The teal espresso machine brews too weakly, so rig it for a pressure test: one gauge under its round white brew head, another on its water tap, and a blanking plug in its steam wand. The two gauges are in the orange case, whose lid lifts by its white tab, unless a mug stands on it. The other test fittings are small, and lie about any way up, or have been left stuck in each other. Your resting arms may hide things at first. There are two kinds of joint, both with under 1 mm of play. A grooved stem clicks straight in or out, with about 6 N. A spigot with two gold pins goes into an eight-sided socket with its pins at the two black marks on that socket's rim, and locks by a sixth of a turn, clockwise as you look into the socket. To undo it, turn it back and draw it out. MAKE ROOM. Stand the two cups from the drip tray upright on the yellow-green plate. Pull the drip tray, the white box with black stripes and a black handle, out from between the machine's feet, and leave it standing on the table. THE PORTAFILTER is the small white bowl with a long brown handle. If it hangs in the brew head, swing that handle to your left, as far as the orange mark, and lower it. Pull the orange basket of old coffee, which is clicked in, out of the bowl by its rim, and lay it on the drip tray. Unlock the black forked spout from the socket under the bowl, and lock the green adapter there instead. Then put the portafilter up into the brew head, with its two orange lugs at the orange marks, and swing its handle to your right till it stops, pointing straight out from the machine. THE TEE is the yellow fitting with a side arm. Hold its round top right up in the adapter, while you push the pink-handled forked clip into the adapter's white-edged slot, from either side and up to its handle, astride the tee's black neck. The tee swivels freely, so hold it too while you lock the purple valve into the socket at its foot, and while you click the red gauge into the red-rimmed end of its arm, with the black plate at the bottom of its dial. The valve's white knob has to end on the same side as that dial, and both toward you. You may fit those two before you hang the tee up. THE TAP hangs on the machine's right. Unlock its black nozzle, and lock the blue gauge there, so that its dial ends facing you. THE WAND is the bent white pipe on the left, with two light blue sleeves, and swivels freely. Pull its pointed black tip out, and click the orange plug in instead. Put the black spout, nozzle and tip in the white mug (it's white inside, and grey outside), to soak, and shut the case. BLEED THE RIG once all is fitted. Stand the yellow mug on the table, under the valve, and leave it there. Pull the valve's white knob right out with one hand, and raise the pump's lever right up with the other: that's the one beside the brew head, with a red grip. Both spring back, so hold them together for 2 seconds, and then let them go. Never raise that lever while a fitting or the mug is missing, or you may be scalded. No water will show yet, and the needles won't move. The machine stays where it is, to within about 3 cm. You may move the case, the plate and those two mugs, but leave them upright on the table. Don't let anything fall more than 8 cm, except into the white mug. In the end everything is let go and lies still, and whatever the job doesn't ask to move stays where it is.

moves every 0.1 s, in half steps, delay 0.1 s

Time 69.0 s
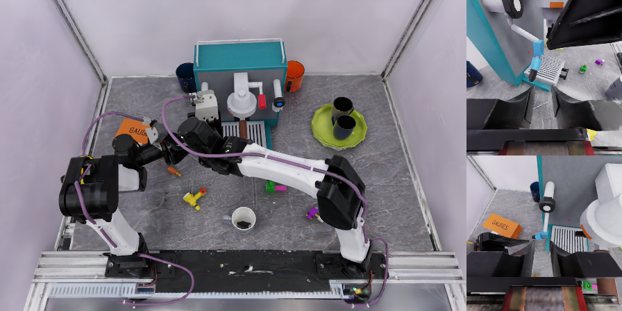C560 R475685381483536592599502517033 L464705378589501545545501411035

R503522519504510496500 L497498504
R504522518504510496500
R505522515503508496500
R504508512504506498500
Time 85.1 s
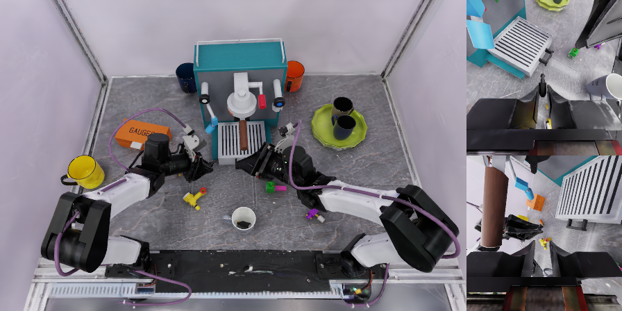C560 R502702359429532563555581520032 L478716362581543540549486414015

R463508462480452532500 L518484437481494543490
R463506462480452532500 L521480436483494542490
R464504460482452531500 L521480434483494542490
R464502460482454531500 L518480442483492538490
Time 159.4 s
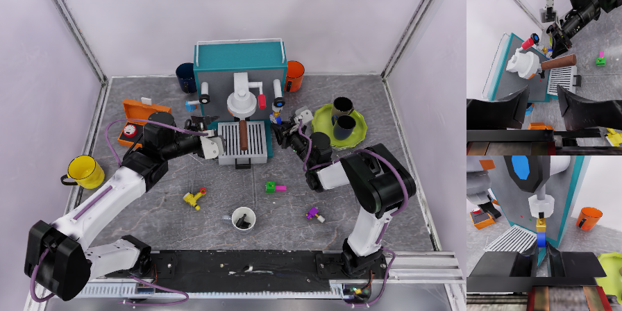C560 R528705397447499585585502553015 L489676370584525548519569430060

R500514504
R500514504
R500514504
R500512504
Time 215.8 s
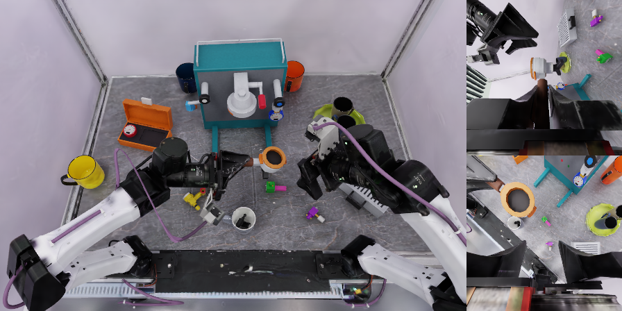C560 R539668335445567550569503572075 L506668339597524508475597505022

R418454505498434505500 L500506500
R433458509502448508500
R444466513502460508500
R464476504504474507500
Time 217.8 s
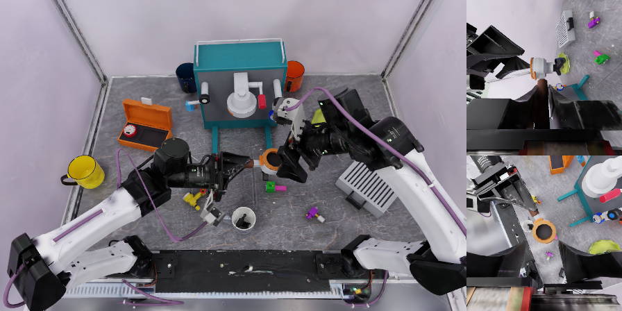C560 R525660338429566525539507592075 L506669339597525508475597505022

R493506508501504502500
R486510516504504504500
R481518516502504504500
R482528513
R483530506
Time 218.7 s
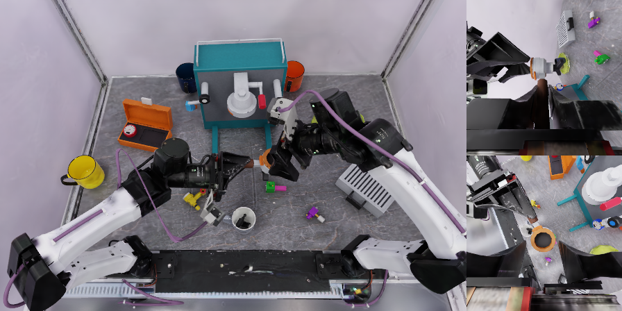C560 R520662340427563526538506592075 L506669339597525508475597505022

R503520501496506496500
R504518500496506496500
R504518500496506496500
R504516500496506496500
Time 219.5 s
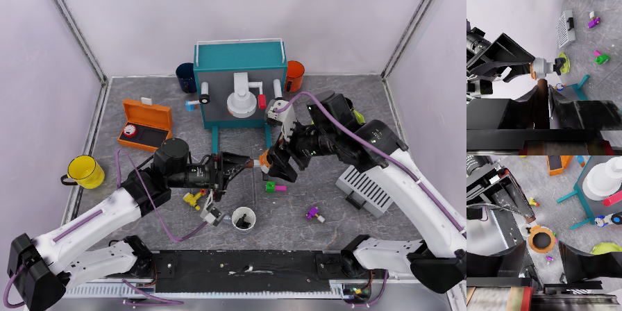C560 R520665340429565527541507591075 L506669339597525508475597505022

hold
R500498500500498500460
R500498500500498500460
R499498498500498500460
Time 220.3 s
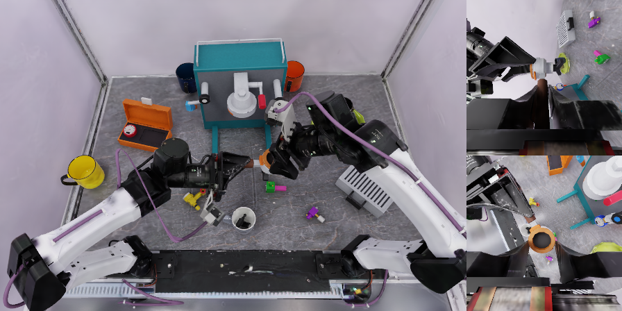C560 R520665340429565527541507591058 L506669339597525508475597505022

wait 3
R498498496
R498498496
R501498497
hold
hold
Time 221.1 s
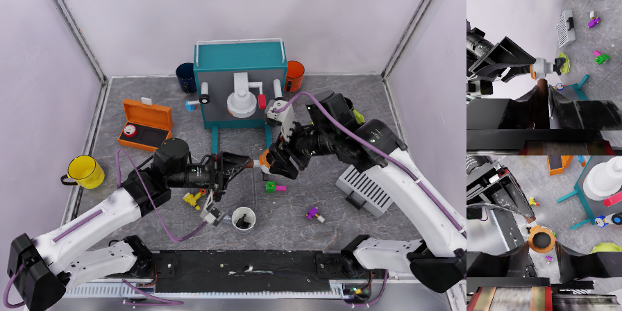C560 R520665341429565526540507591058 L506669339597525508475597505022

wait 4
R497494499501500502490 L497510499496498504490
R497490499504500503490 L496522500492498506490
R496488502504500504490 L493530499489498510490
R495484503507500505490 L493538499487496511490
R496482504507500505490 L492546497485496514490
R494478505508500507490 L492554497482496518490
R495474507511500508490 L488562499480494519490
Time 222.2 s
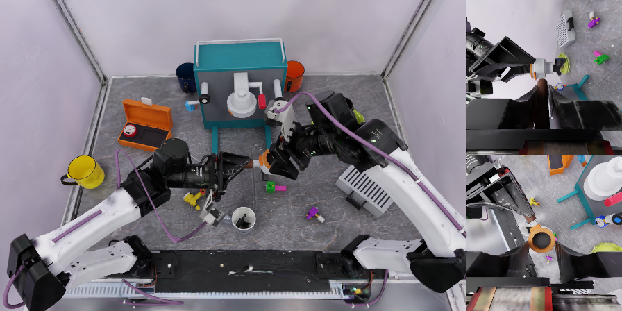C560 R520665340429565526540507591058 L506669339597525508475597505022

R492472506512500510490 L487570500478494522490
R490468507512500510490 L486578498474494524490
R491466509514500511490 L484586499473494527490
R491462509515500513490 L483592497470494529490
R489460510515500513490 L482600496468494530490
R489456510516498514490 L482606496467494532490
R489454510518498513490 L480610496465492533490
R489452510518498513490 L479612495465492533490
R487450511519498515490 L480612496465492533490
R490456512516500514490 L486582498474494524490
R494466510514500511490 L489554501483496515490
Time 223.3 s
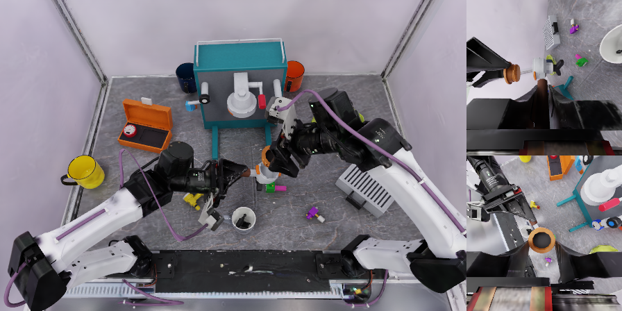C560 R520662340427563527539505592058 L504679338593536506465593495022

R496472509513500507490 L492540502487496511490
R496474509513502507490 L493534504489496510490
R496478509510502506490 L493530504491496509490
R497482508510502506490 L493528504490496507490
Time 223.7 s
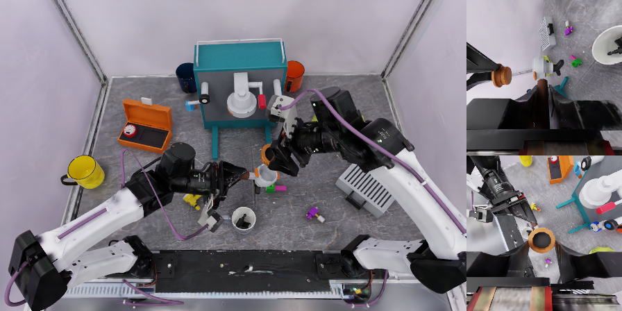C560 R519660340426561527538505592058 L503682337592539505462592491022

R498482510510502506490 L494526505490496507490
R497482508510502506490 L494526505490496507490
R497484508509502504490 L495522503492496506490
R499490507506502504490 L496516502496498504490
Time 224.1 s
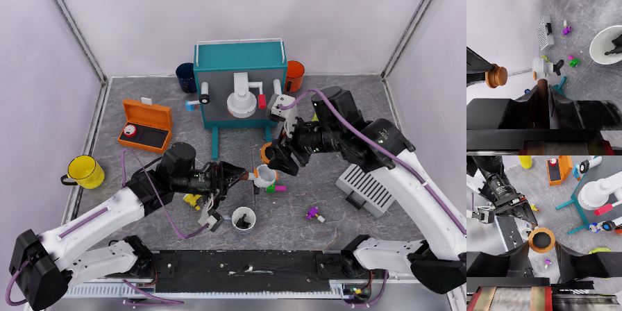C560 R519659341425559529538503592058 L503684338591541505460591489022

R500496504 L497508499
R500502504
R502504504
R502506504
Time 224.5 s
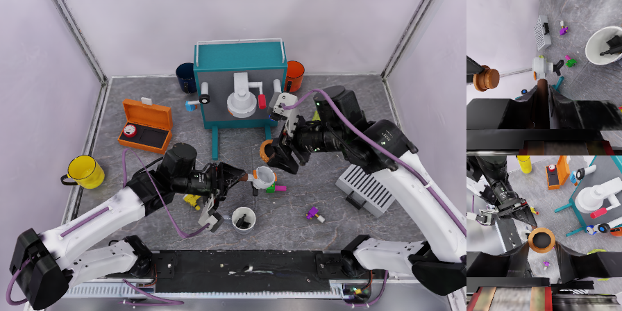C560 R518657341423557530538502593058 L502686338590542505459590487022

R503506501
R503506501
R503506501
R503506501
R502506499
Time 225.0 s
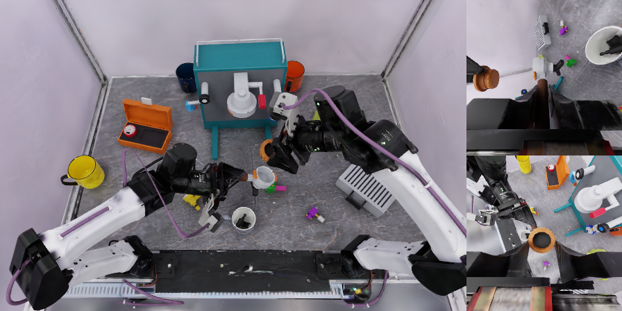C560 R519657342424557531538501592058 L502686338590542505459590487022

R502506499
R502506499
R502506499
R502506499
R500504500
R502504499
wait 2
R521518505496510497490
R542534513494518496490
R575556521492532493490
R596562526493540495490
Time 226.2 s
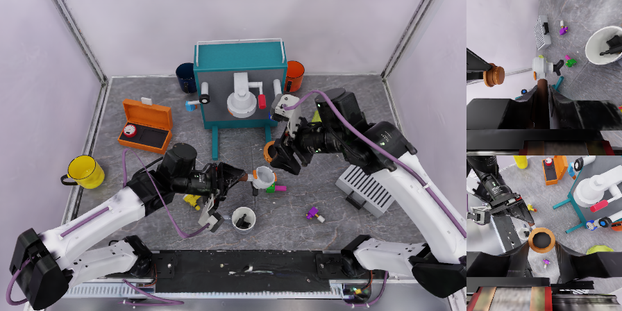C560 R521660342426559532541503591058 L502686338590542505459590487022

R606566528493544495490
R606568532493546495490
R604568538495546494490
R603570540495544494490
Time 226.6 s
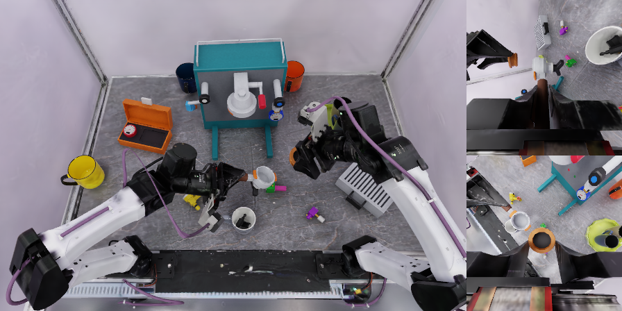C560 R540674347440566545564506577058 L502686338590542505459590487022

R606570541496544493490
R606568543497544490490
R609566544499542489490
R610566546501542488490
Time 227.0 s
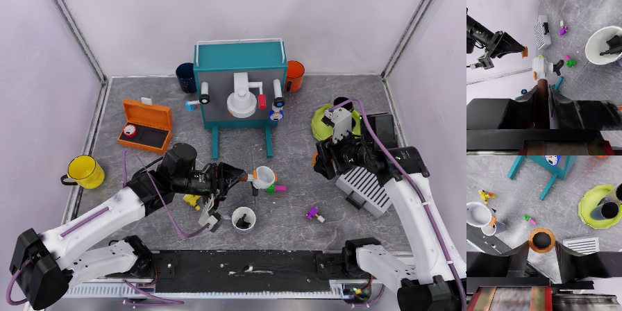C560 R556686351454571553581508558058 L502686338590542505459590487022

R615568547500544487490
R615572547500544487490
R615574547497544486490
R617574546496544487490
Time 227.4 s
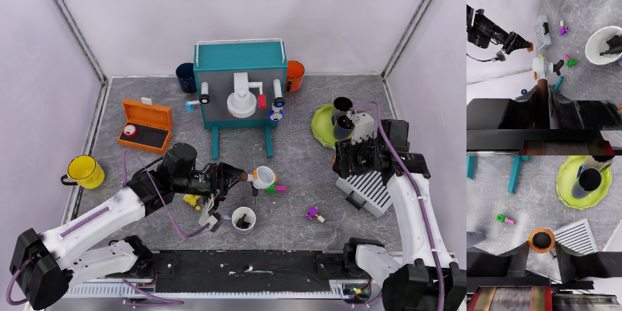C560 R576700356475577559594506532058 L502686338590542505459590487022

R606566543496540487490
R597558541496536488490
R580550534499530489490
R569544530498526492490
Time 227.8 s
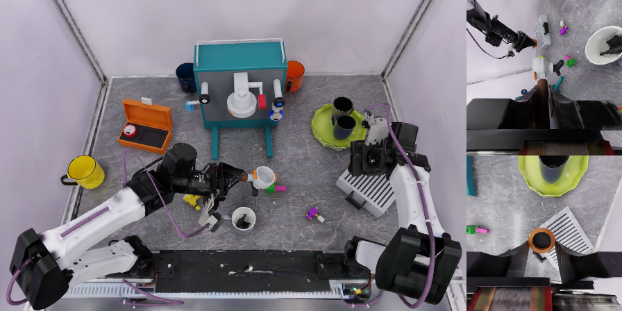C560 R590710360490581558599503513058 L502686338590542505459590487022

R546542520498518496490
R525540510497510499490
R510528506
R504514504
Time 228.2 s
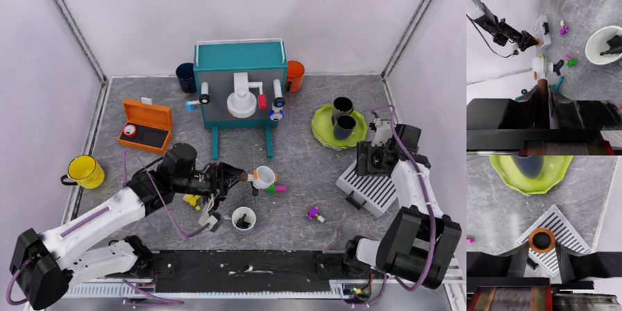C560 R598718362498583556600501503058 L502686338590542505459590487022

R504504509
R504502509
R503502505
R503504505
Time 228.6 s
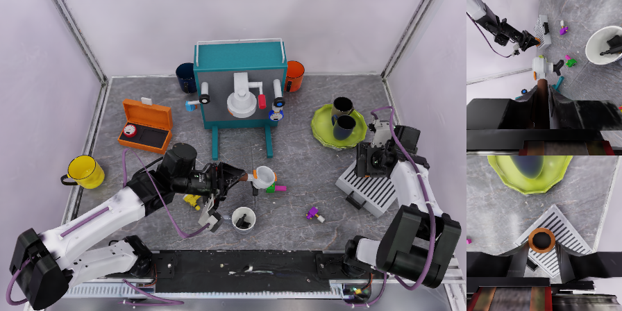C560 R598719362498583556600500503058 L502686338590542505459590487022

R502504504
R501502502
R501500502
hold
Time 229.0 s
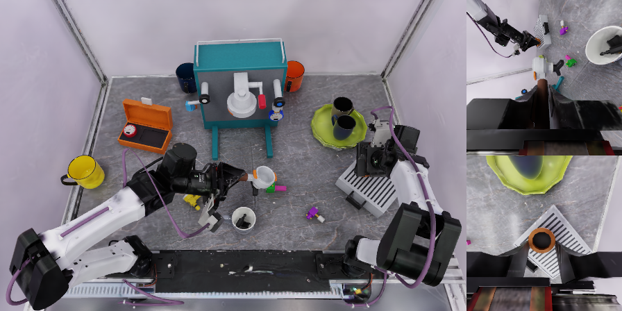C560 R599720362498583556600501503058 L502686338591542505459590487022

hold
R500506500
R500510500
R500512500
R499516498
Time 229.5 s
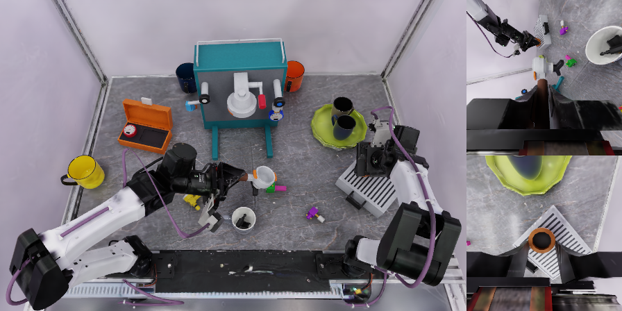C560 R599720363498583556600501502058 L502686338591542505459590487022

R500516500
R500512500
R500500500
R500500500500500500490
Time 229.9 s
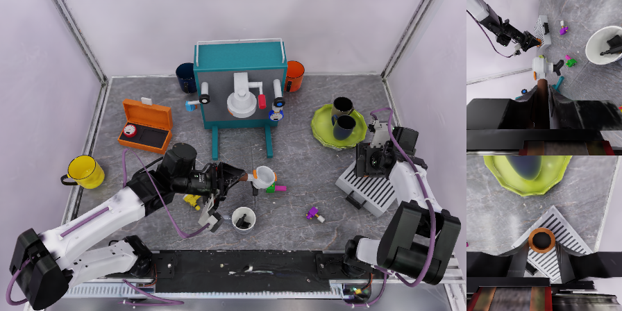C560 R599721363499582557600500502058 L502686338591542505459590487022

hold
hold
R499500498500500500516
R499500498500500500516
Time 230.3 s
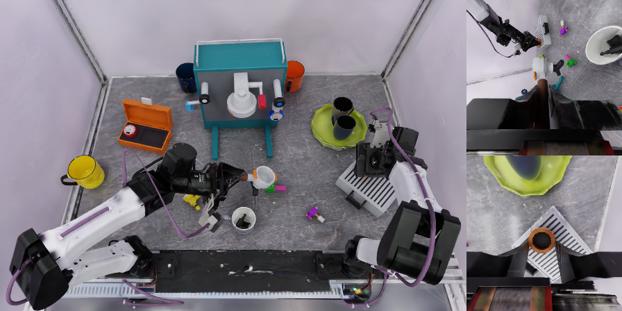C560 R599721363499582557600500502058 L502686338591542505459590487022

R499500498500500500515
hold
hold
hold
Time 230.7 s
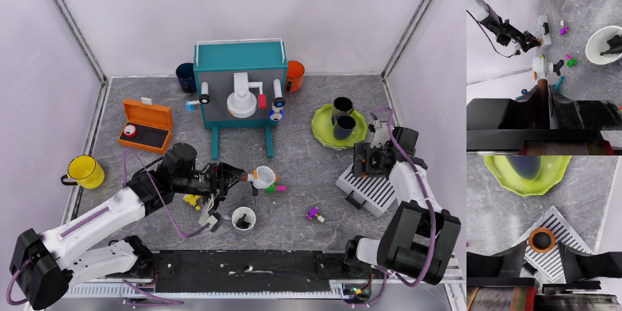C560 R599721363499582557600500502072 L502686338591542505459590487022

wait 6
R496482488496500502500 L500500504477486494490
R493464477491500504500 L500500509454472489490
R480444474493500508500 L498502514431456483490
R472426480496500511500 L497504517416448479490
R435426477498494519500 L496506518408442477490
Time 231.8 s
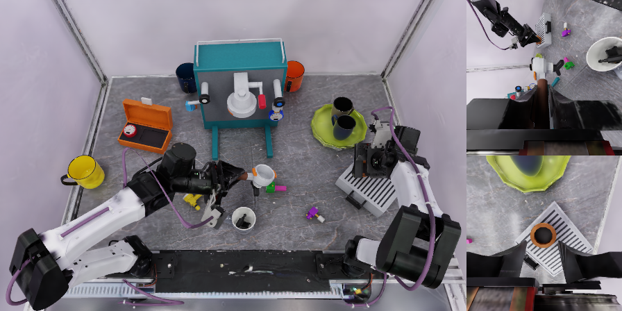C560 R598719361498583555600501502072 L502686339591540507463589472022

R397436469498490528500 L496508518405442476490
R368442459496482536500 L497508517403440477490
R358440453497482539500 L496508515403440477490
R360432454498484541465 L497510517403440477490
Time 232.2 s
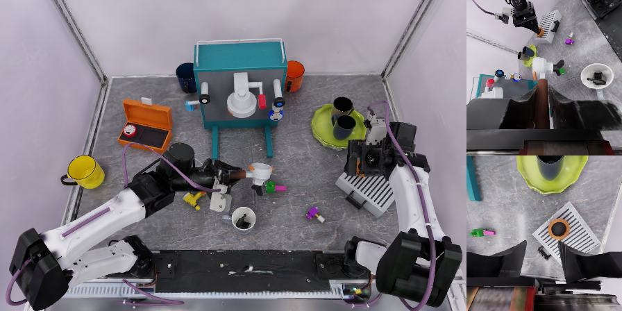C560 R586709358489582557599510506072 L501687340592536516487568428022

R363428454500484540465 L497510517403440477490
R361426460500484540474 L498510519403440477490
R363426463502486539500 L501510520403440477490
R360430471502486539500 L502504521405438476490
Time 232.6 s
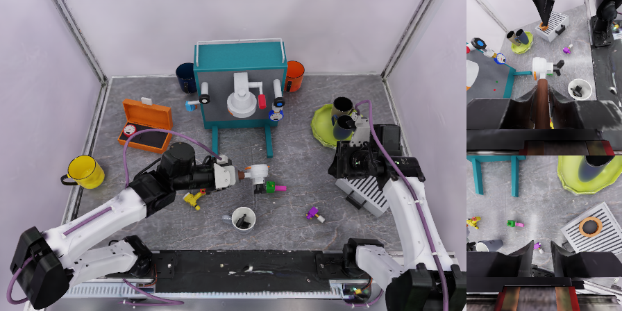C560 R567699352471577557596524516038 L501690340590537524513530406022

R359434477504488538500 L502496526407436475490
R357440487504486538500 L501488529409436474490
R358442497507488537500 L501482529409436474490
R372448508509490531500 L501486529411438475490
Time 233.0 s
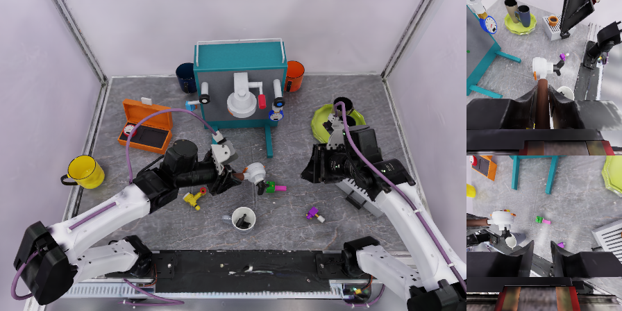C560 R547694346454572552589538525038 L501692341586541530536492407022

R383458516511492526500 L502490526412440477490
R401470521509494522500 L501492524423448480490
R412474521510496520500 L501490524433454482490
R430482517507496514500 L500486522453466486490
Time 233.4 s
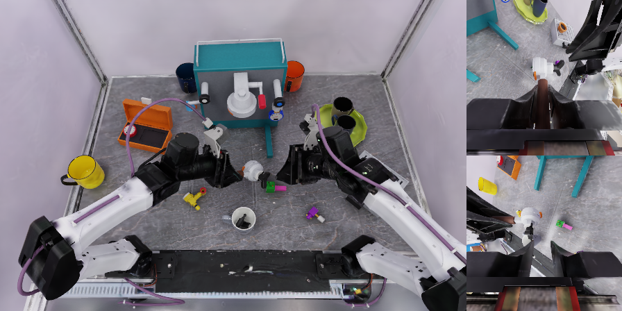C560 R529691344442566548581548533038 L501692344582546535555455430022

R443490511504496509500 L502484521468474489490
R464494509503498505500 L503482519481484494490
R479492511 L504482518489488496490
R488488513506500504500 L504482518495492498490
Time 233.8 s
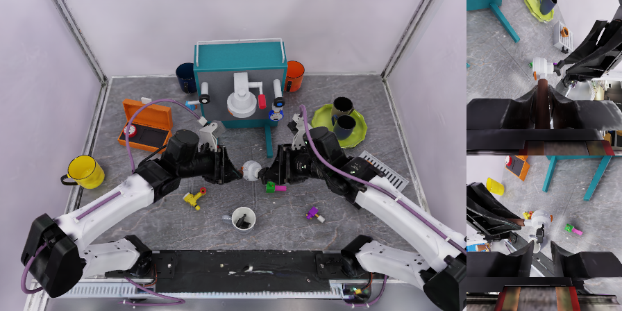C560 R521691344437563546578552535038 L500693345579549536561440448022

R490490512 L504484516496492497490
R489490510 L504484516497494499490
R491492509 L504484516499494498490
R492494506 L503484514
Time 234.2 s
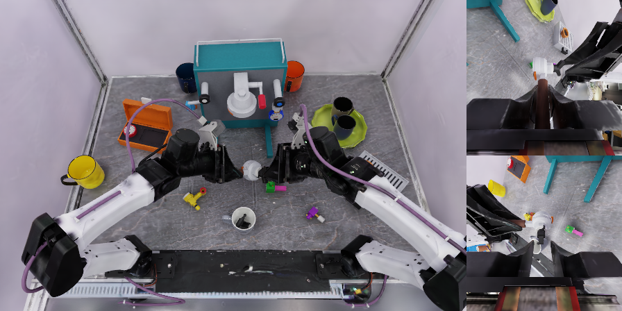C560 R520690345437562547578552536038 L501692345579549536561439449022

R494494505 L500490509
R496494502 L500496504
R498494501
R498494501
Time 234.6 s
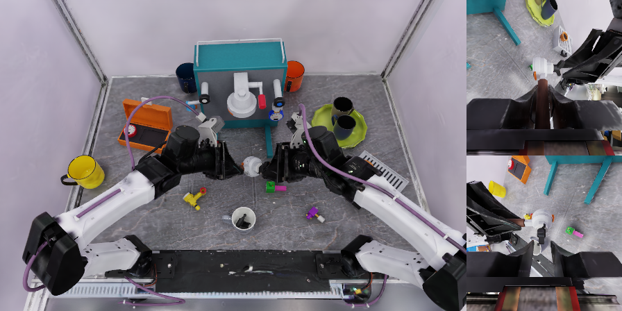C560 R520690346437561547577552536038 L501690347579549538562439451022

R498494501
R498494501
R498494501
R498494501
R501496502
hold
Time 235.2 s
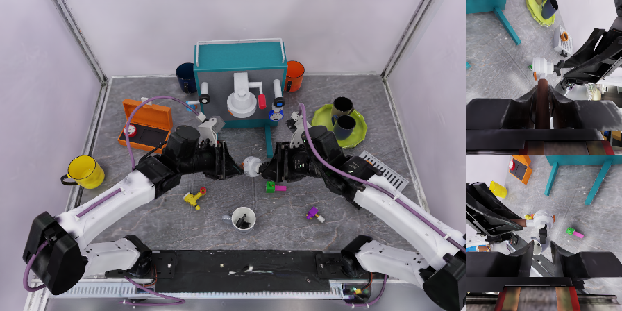C560 R519689346436561548577552537038 L501690347579549538562439451022

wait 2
R495506507499502498500
R487508515501504497500
R483512520
R479512517
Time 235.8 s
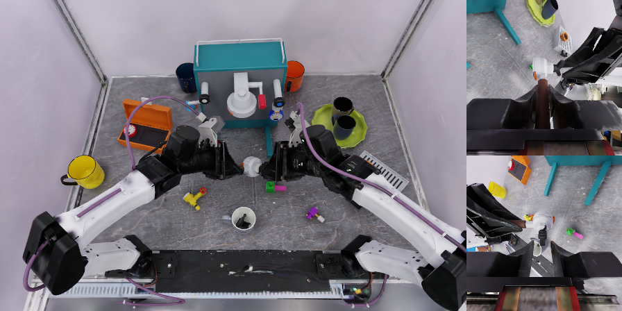C560 R519690347437562548578551536038 L501690347579549538562439451022

R485512514
R486514512499502503500
R490510507
R495512503
